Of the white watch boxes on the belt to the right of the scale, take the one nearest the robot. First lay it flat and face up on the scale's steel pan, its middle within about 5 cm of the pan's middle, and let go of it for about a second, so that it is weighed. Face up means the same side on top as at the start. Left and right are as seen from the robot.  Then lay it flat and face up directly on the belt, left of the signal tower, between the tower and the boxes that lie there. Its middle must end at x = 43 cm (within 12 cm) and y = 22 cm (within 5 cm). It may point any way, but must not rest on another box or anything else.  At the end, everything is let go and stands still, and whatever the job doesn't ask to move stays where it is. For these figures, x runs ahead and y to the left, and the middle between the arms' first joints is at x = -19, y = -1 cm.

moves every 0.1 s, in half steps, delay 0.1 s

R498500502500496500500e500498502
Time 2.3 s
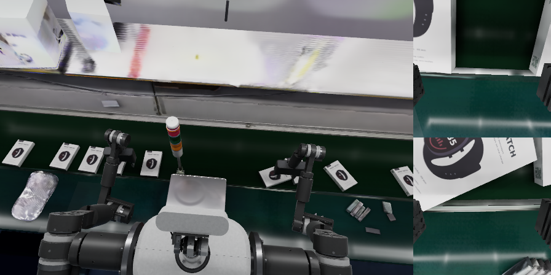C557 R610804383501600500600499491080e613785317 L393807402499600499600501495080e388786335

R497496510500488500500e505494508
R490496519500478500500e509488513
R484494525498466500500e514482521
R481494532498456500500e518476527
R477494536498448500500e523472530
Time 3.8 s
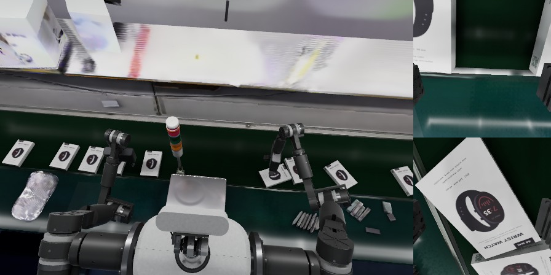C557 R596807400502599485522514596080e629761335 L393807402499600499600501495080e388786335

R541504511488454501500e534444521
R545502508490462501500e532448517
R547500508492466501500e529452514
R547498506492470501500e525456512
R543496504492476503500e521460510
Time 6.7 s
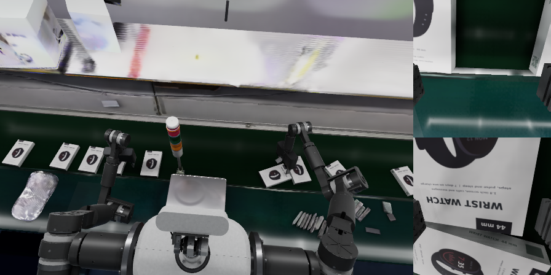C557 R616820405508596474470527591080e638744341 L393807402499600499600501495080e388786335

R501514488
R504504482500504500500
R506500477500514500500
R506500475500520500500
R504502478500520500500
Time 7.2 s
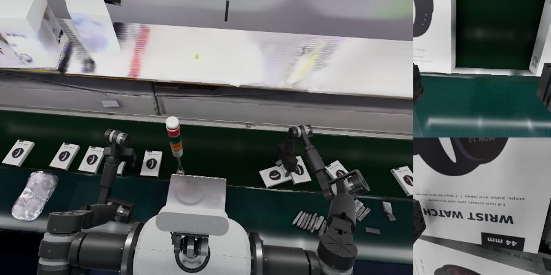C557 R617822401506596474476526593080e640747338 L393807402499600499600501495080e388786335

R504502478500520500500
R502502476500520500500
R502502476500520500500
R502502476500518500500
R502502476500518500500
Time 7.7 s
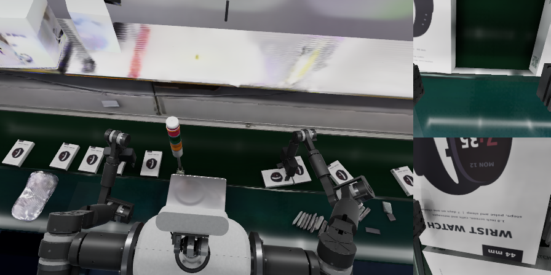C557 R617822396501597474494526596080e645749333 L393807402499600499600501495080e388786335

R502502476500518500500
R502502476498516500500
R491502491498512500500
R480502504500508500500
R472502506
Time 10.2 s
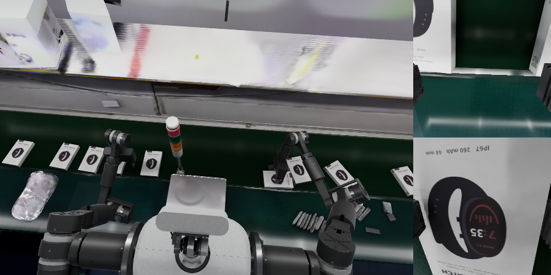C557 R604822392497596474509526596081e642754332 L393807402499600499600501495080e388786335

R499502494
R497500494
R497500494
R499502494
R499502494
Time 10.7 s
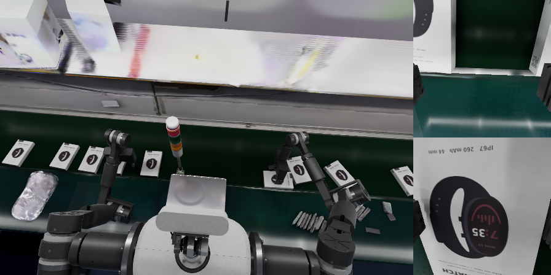C557 R604822391497597474510526596081e643754331 L393807402499600499600501495080e388786335

R497500494
R497500494
R498500496
R498502498
R498502498
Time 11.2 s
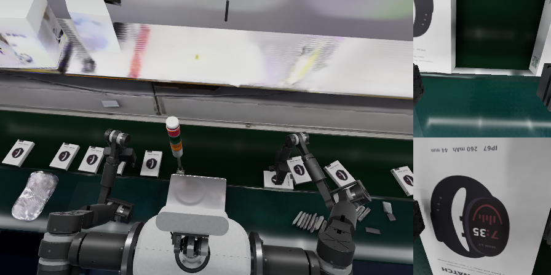C557 R604822390497597475510525596082e644754331 L393807402499600499600501495080e388786335

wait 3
R498500496
R498502496
hold
hold
R498490498
R498480498
R498478496
R499478494
R499478492502498500500
R499482490504498500500
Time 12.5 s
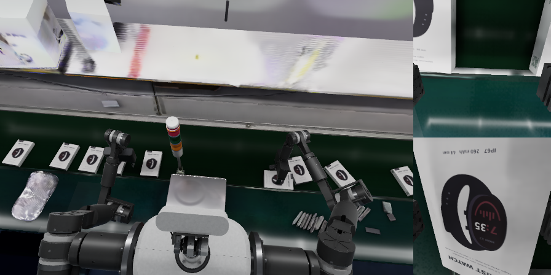C557 R603817389497597475510525596082e645753331 L393807402499600499600501495080e388786335

R499482490506500499500
R499482488506500499500
R499482486506500499500
R501482486
R501484484504498500500
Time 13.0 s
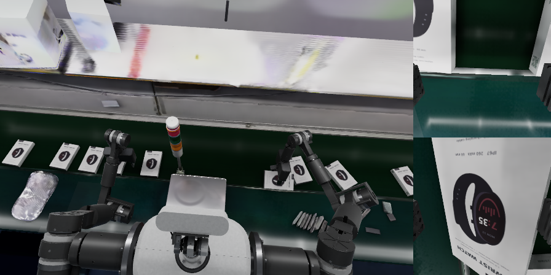C557 R603812387497598480510520597082e649752328 L393807402499600499600501495080e388786335

R499486484506500499500
R498486482506500499500
R500486482506500497500
R500488482506500497500
R500488480506498499500
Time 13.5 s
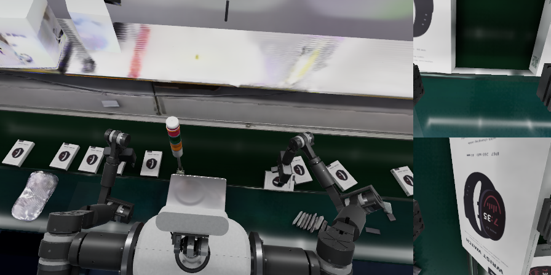C557 R602807383498599485510515598082e653752324 L393807402499600499600501495080e388786335

R500490478
R500490478504500500500
R498492478506500499500
R500492476506500499500
R500494476506500499500
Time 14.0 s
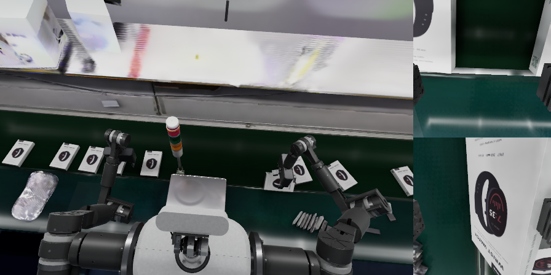C557 R602804378498600491509510599082e657751320 L393807402499600499600501495080e388786335

R500494476
R500496476504500500500
R498496476
R500496474e519484490
R500496478e519480492
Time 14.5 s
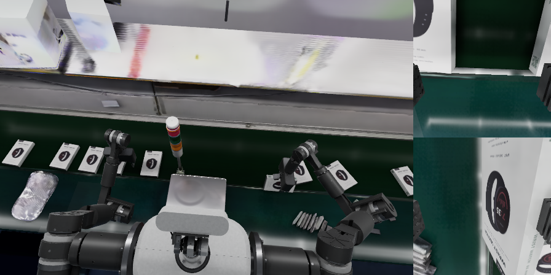C557 R601802372498600495510505599082e661751316 L393807402499600499600501495080e388786335

R503498484
R501500486
R499498484
R501498484
R501500488e512484497
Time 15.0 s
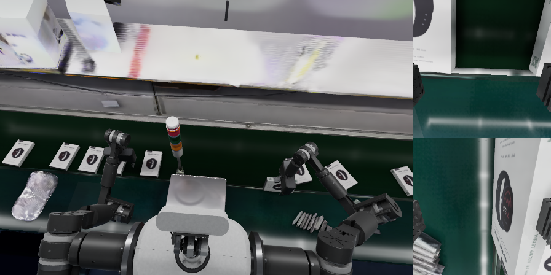C557 R601801368498600494509506599081e664748315 L393807402499600499600501495080e388786335

R499500490e512480499
R501500490
R501500490
R501500488
R499500490
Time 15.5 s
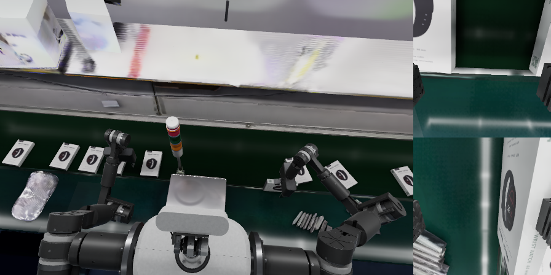C557 R601801365498600494509506599081e666745314 L393807402499600499600501495080e388786335

R499500494e510482501
R500496498e510476505
R504490502
R503484506
R501478508
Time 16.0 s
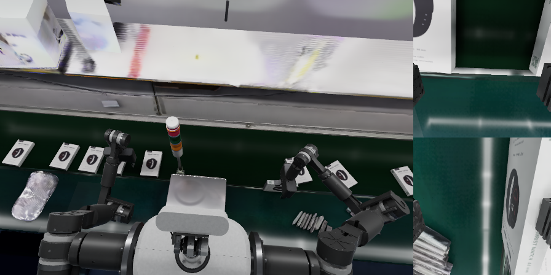C557 R601800364499600493509507599081e667742314 L393807402499600499600501495080e388786335

R501486506
R500496502e504488504
Re504490502
hold
hold
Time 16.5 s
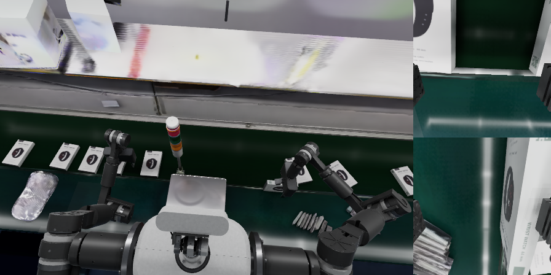C557 R601798364499600493509507599081e668740315 L393807402499600499600501495080e388786335

hold
R505502512504500500481
R512504521506500499481
R516504523504500500493
R516504523504500498500
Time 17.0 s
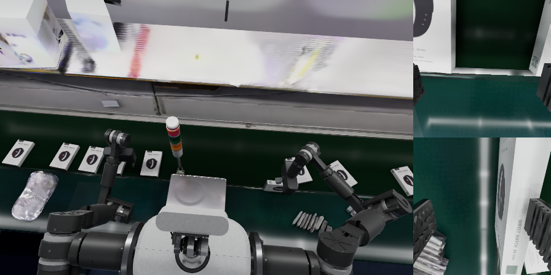C557 R603798367499600495509505599064e668740315 L393807402499600499600501495080e388786335

R514506525504500500500e506482501
R512504523504500500500e508480501
R512510519502502498493
R505520516502500500493
R501522512
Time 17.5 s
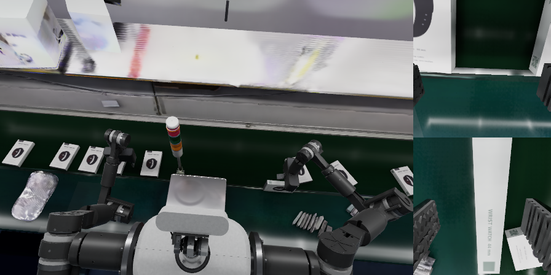C557 R606800373500600499510501600058e669738315 L393807402499600499600501495080e388786335

R500524504498500500494
R498528500498500500494
R500530500e502498500
R500528500e502496500
R502516500
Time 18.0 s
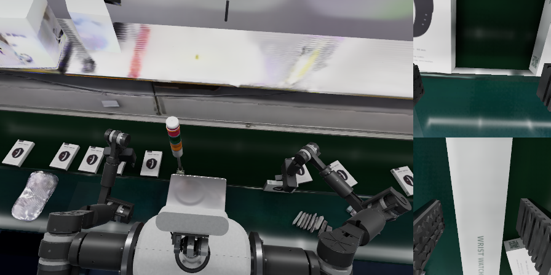C557 R606807374499600498509502600052e668739315 L393807402499600499600501495080e388786335

R500504500500500500460
R500500500500500500460
R500500500500500500464
R500500500500500500478
R500500500500500500478
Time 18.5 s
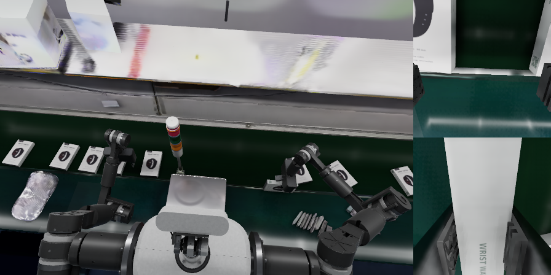C557 R606808374500600498509502600023e668739315 L393807402499600499600501495080e388786335

R500500500500500500478
R500488500
R500476500
R492476499495512506490
R486478497489526515490
R484480499487528517490
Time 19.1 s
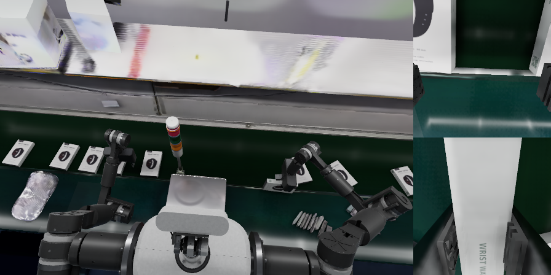C557 R604805374495600496515505599023e668738316 L393807402499600499600501495080e388786335

R486480499485528517490e504492502
R484480499485530517490e504492500
R486478501487530515490
R486478499487528515490
R486480497485528517490
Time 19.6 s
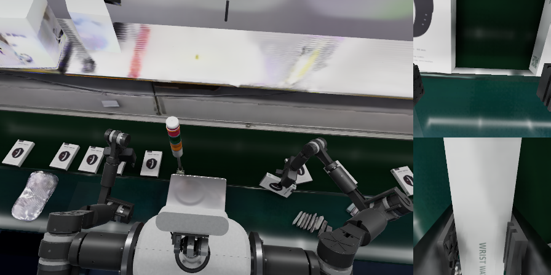C557 R600799373478596486539522589023e669738315 L393807402499600499600501495080e388786335

R486480499485530517490
R486482499485530517490
R484482497485528517490
R486482497487528515490
R486480497487528517490
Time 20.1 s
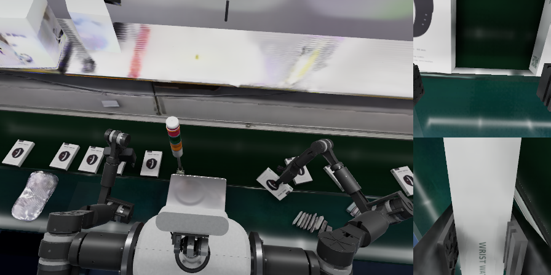C557 R596794372458589482556541572023e670739312 L393807402499600499600501495080e388786335

R488480497485528517490
R488482497485530515490
R486482497485530515490
R486482495485528517490
R486482495485528517490
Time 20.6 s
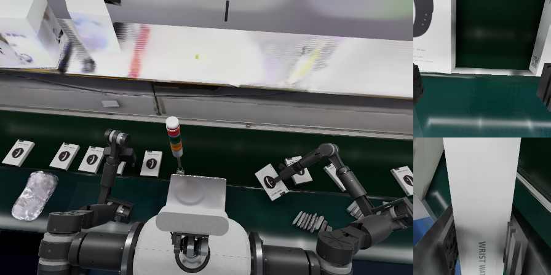C557 R591789371440578485565559547023e673739307 L393807402499600499600501495080e388786335

R488482497485528515490
R488482497485528517490
R488482495485528517490
R488484495485528515490
R486482495485528515490
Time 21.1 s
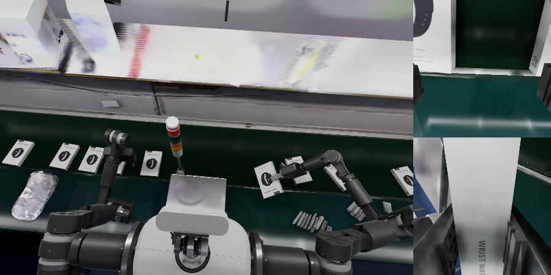C557 R587783371425566493563575520023e677739299 L393807402499600499600501495080e388786335

R487482493485528515490
R487482493485528517490
R487484493485528515490
R496494494493516507490
R501502494
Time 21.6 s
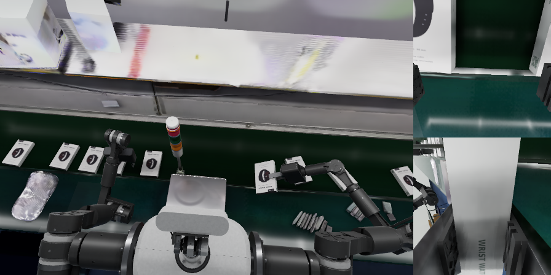C557 R583778370416554506554584495023e681737290 L393807402499600499600501495080e388786335

hold
hold
hold
R492500503e496504504
R475506510496504502490e491510515
R447512519494508503490e483516532
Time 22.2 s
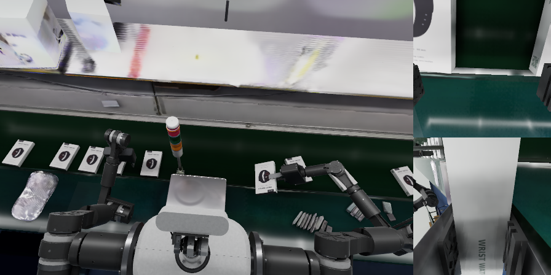C557 R582779370416554507553584493023e681737290 L393807402499600499600501495080e388786335

R420516523492508503490e476518546
R392514525492508503490e465520565
R368510525492508503490e457516580
R353506517494506503490e452508590
R340498506496504502490e442496601
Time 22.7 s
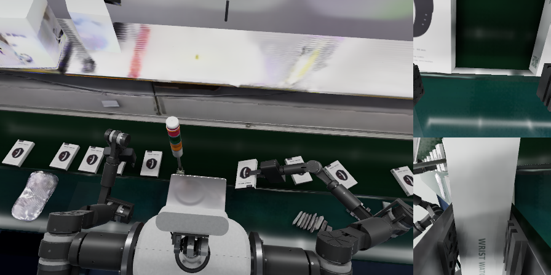C557 R556783377416553512551584481023e673741305 L393807402499600499600501495080e388786335

R335492490e437480610
R341490475502498500490e433464610
R346488463506496499490e427448613
R363488449508490499490e425436607
R384492440510488499490e424424597
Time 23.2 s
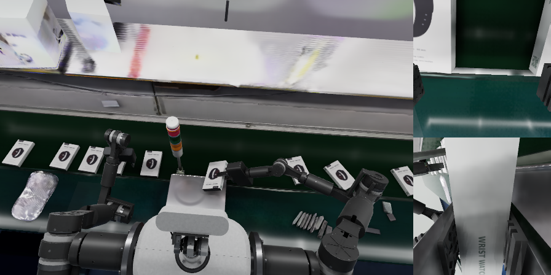C557 R517783373416553514550584479023e657733331 L393807402499600499600501495080e388786335

R406496438510486497490e425416587
R431502440510484497490e430416572
R453506446510486497490e438422555
R472510454508488495490e447430543
R483508467506490496490e460446529
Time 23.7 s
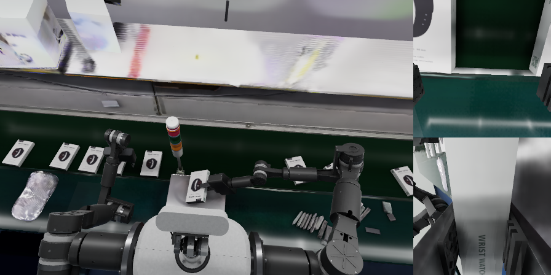C557 R498784359416553509552585490023e640715350 L393807402499600499600501495080e388786335

R492504481504492498490e477470516
R497500492e491486507
hold
hold
hold
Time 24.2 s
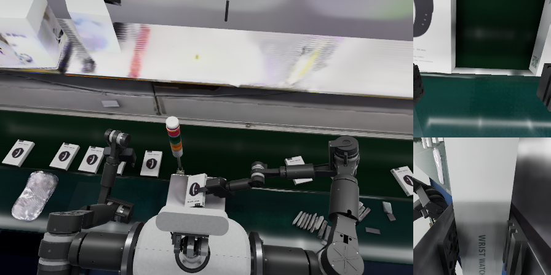C557 R497784355416554507554584495023e635708353 L393807402499600499600501495080e388786336

hold
R494508501 L506492497499500486500
R488514501 L512482495498502474500
R484518499 L510478495499500470500
R484516499 L510478495499500470500
R490508499 L506486497500500482500
R498502498500500500540 L500494502e516498503
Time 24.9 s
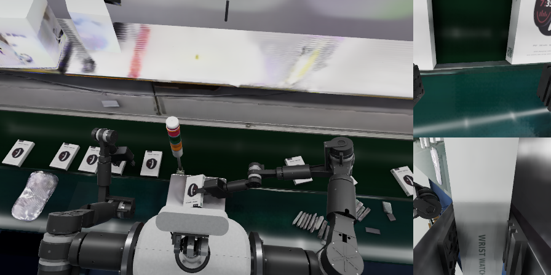C557 R494788355416554507554584495023e633711354 L396803401521598497598479494080e390785336

R500500500500500500540 Le514498503
R500500500498502500540
R500500500500500500527
R500500500500500500510
hold
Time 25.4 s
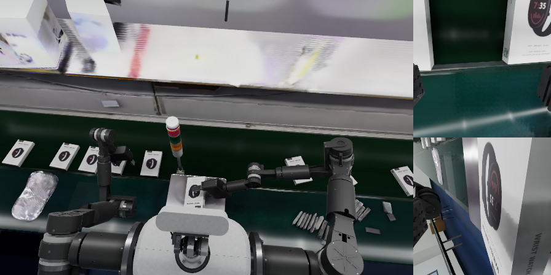C557 R494788355416554507554584494078e632712354 L396802401522597498597477494080e392785337

hold
hold
hold
R506502499 L506494497499500490500
R512506499 L510488495498500480500
R512506499 L506486497498500480500
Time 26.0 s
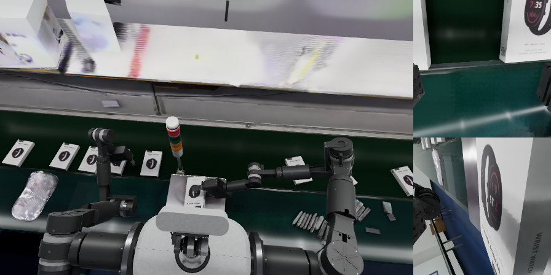C557 R494788355416554507554584494079e633712354 L397801401527596497596473494080e393785337

R512504499e502482502 L504486498498500482500
R512502499e500480502 L506488497500500482500
R512502499 L506488497501500484500
R510502499 L504490498499500486500
R510502499 L504490500499500488500
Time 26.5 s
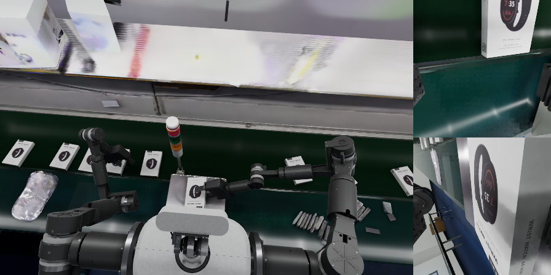C557 R497789355416554507554584494079e634709354 L398798400542591496590458493080e395783339

R510502499 L504492500499500488500e515492509
R508502499 L504492498499500488500e515494507
R508500499 L506492499499500490500
R506500499 L504494500499500492500
R506502499 L504494498499500492500
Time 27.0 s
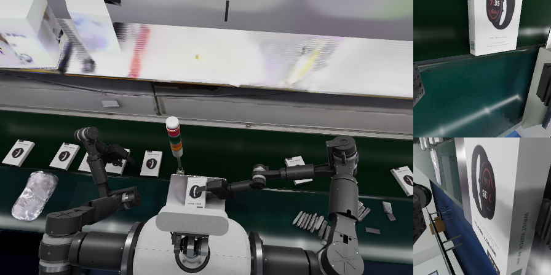C557 R499789355416554507554584494080e635707353 L399796399551586495586449493080e397782340

R504502500e496486502 L502496498501500494500
R504500500e496486502 L502496500501500494500
R506500499 L502496500499500494500
R506500499 L502496500499500494500
R504502500 L502496498499500494500
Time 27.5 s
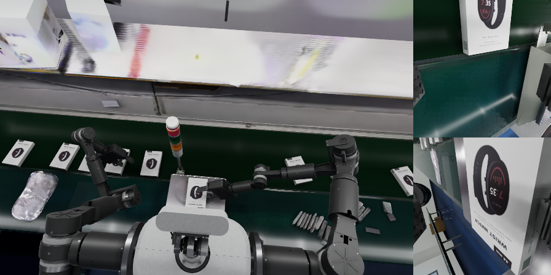C557 R500789355416554507554584494080e635705354 L400795399556583495582444493080e397781341

R504502500 L502494498499500494500
R506502499 L502494500499500494500
R506502499 L502496500499500492500
R504502498 L502496500499500492500
R504500500 L502496500
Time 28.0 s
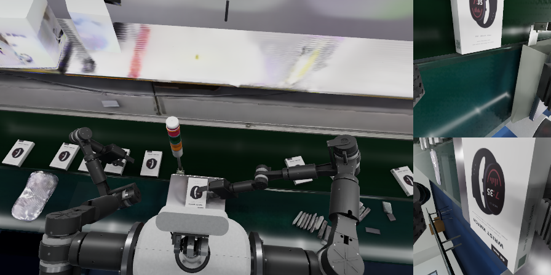C557 R501789355416554507554584494080e636705353 L401794399561579495579438493080e398781342

R504500500 L502496500499500494500
hold
hold
hold
hold
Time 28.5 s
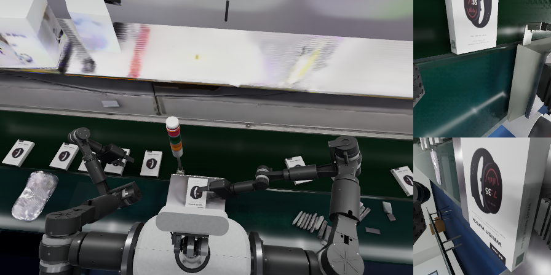C557 R502789355416554507554584494080e637706352 L401793399564577495576436493080e399781341

L510504495500502496500e503506494
L537518481499504488500e512518475
L569536462498508474500e524534448
L595546442497510462500e534546425
L612544422494508452500e540550404
L617534410491504447500e545550390
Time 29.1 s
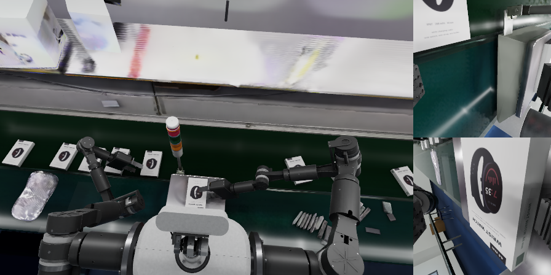C557 R502789355416554507554584494080e637706352 L417799390579560490559420488080e403787331

L612520404489500443500e546544384
L598506405489498443500e546534384
L581492413487494447500e543524390
L560484427488492455500e536516403
L537486445491492465500e526508426
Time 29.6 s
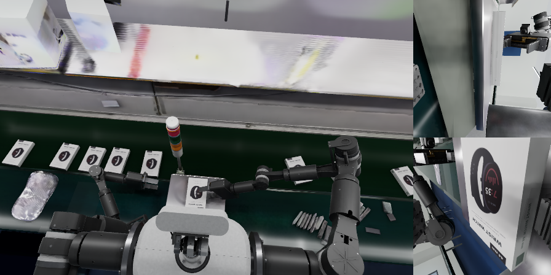C557 R502789355416554507554584494080e637706352 L443799369598514488513401495080e414796304

L519492466492496479500e516504454
L509498487495498492500e506502481
hold
hold
hold
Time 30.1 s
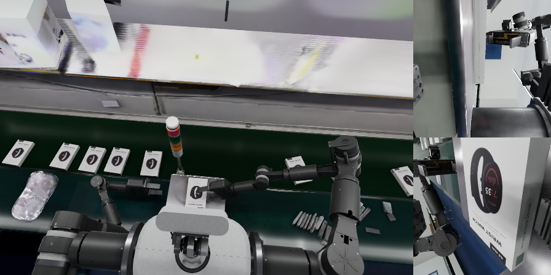C557 R502789355416554507554584494080e637706353 L447798363600500491500400499080e417797295

hold
R496502502
R490504505
R487506507
R485506507
R480504506
R476502504
R472500502
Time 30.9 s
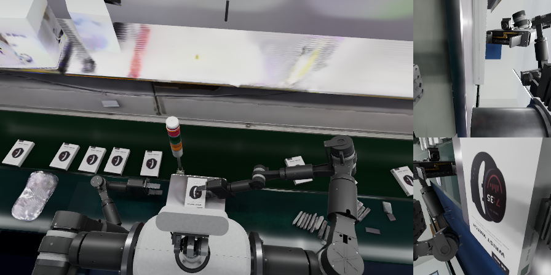C557 R498790356416554507554584494080e633708354 L447798363600500491500400499080e417797295

R472500502
R472498500
R472498500e484520503
R472498502e482518506
R472500502
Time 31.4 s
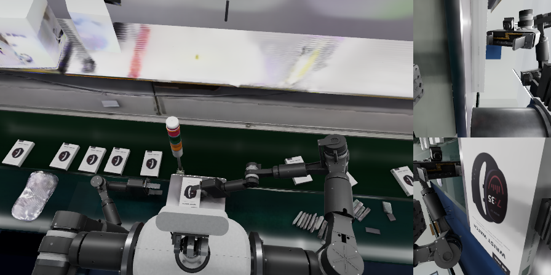C557 R491790357416554507554584494080e627709356 L447798363600500491500400499080e417797295

R472500502
R472500502
R472500502
R472500502
R472500500
